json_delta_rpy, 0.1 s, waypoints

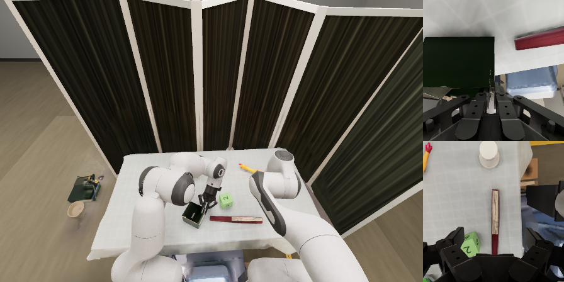R 331 -248 300, -2 0 -100, -100 2 2, 85. L 338 59 89, -73 30 -61, -38 -92 0, 6. Camera -107 33 1150, 70 0 -72, 2 -100 3

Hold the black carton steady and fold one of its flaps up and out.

{"left": {"position": {"x": 3.3, "y": 3.5, "z": 14.7}, "rotation": {"roll": 0.0, "pitch": 0.0, "yaw": 2.9}, "grip": 0.00}}
